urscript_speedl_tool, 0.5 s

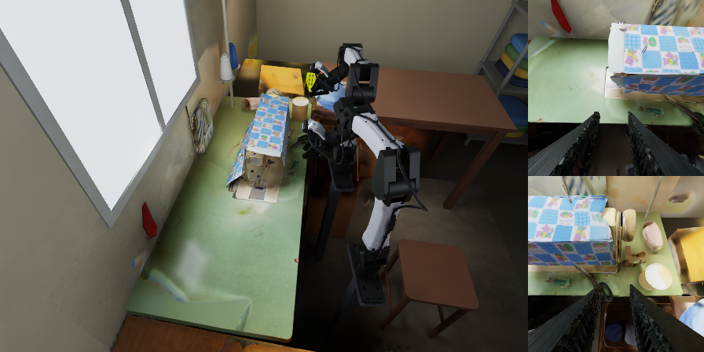R 218 726 1196, -72 69 10, 16 2 99, 39. L 148 722 792, -73 68 11, 15 0 99, 40. Camera 964, 0 73 68, 100 0 0

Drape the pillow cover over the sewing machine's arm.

halt
